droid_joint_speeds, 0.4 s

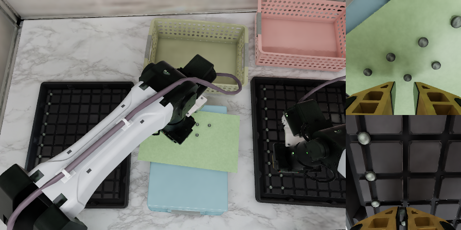R joints 14 86 47 -53 0 16, 219 -254 37, -2 0 -100, -7 -100 1, 7. L joints -41 120 107 -77 -1 0, 302 39 110, 0 1 -100, -67 -74 -1, 18. Camera 145 32 694, 32 0 -95, -3 -100 -1

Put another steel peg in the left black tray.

[0.00, -0.01, -0.01, 0.00, 0.00, 0.00, 0.97, 0.00, 0.00, -0.01, 0.00, -0.01, 0.00, 0.81]
